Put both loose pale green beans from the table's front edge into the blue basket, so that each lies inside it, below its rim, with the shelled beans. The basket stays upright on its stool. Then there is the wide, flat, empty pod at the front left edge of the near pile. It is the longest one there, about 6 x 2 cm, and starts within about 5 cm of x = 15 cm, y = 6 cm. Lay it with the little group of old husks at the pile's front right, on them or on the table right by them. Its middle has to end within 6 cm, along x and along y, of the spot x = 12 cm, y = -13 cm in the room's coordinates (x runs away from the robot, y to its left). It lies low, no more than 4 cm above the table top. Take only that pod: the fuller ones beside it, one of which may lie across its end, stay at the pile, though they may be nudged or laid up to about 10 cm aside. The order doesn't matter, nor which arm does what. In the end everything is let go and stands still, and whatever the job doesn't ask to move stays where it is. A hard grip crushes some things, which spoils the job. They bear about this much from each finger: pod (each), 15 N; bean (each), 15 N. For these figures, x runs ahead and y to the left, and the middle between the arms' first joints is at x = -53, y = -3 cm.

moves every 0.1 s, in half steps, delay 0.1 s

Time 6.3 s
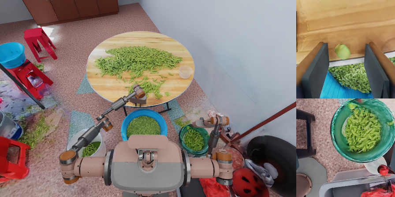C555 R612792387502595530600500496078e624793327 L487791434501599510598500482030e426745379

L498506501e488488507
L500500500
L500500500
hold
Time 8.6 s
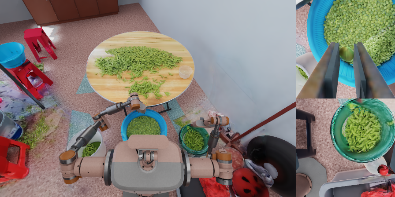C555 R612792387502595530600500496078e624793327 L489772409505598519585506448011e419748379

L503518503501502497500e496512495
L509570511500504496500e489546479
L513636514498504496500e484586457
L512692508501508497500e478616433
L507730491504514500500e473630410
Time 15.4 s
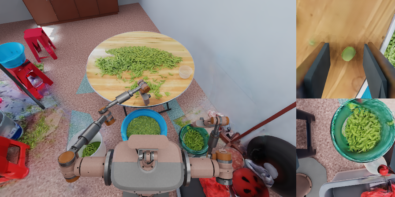C555 R612792387502595530600500496078e624793327 L503790441512599506542501409028e434729382

L503504497
L501506497
L500506500
L500506500
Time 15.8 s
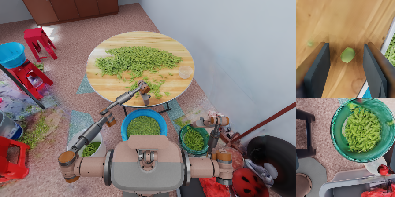C555 R612792387502595530600500496078e624793327 L503791441512599506542500409028e435731382

hold
L500504500
L500504500
L500500500
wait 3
L500502500500500500482
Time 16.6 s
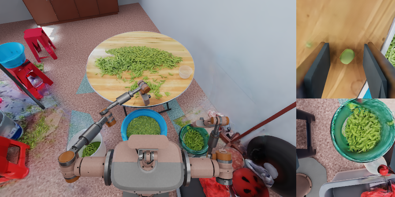C555 R612792387502595530600500496078e624793327 L504791441512599506542500409028e435731382

L500502500500500500482
L500500500500500500493
hold
hold
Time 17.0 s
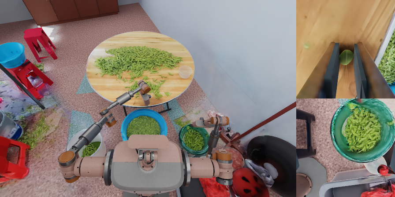C555 R612792387502595530600500496078e624793327 L504791440512599506542500409012e434732382

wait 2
L496472476504492500500
L494442450510484498500
L495438432512486497500
L494446424512486497500
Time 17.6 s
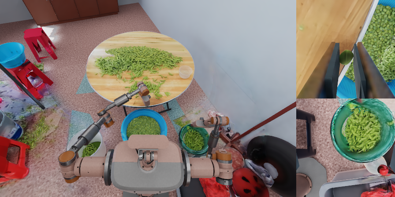C555 R612792387502595530600500496078e624793327 L503782432512599512552504414011e429736382

L495448422512486497500
L495448422512486497500
L495446422512486497500
L494446420513486499500e515518489
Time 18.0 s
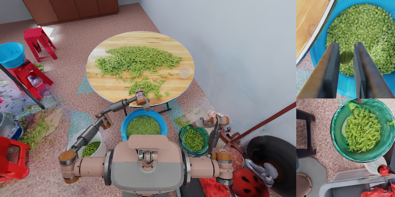C555 R612792387502595530600500496078e624793327 L501771415511597522563510423011e426741381

L498468455506494500500e516512491
L503492488
hold
hold
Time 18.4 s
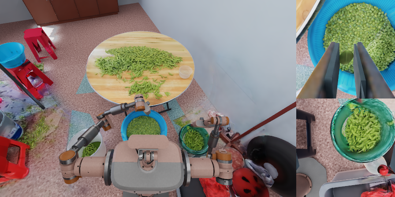C555 R612792387502595530600500496078e624793327 L501768409511596525565512425011e427745379

hold
L502518504e498514494
L505570513498494496500e491548480
L506638519496490495500e480590458
L500698511496490495500e473622436
L492738492497492499500e466638410
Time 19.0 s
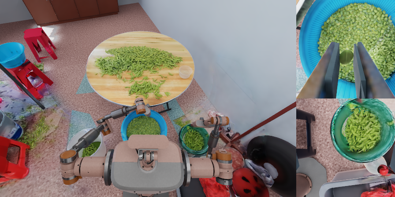C555 R612792387502595530600500496078e624793327 L503793413513596525569509428011e424759370

L483756464e467636392
L477750436500504504500e467624381
L476718417500508506500e471602384
L480668417500508504500e478572403
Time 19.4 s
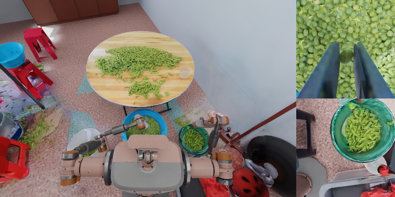C555 R612792387502595530600500496078e624793327 L499843403511596526567511427011e418783351

L488602440499508503500e486542436
L495540474e496516476
L498508494
L500500500
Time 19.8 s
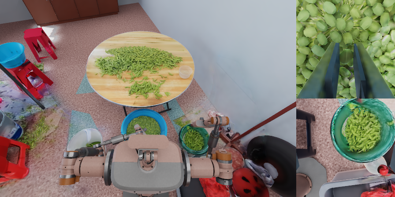C555 R612792387502595530600500496078e624793327 L497856395511596524564512424011e415790341

hold
hold
L499498503500500500506
L500500500500500500506
hold
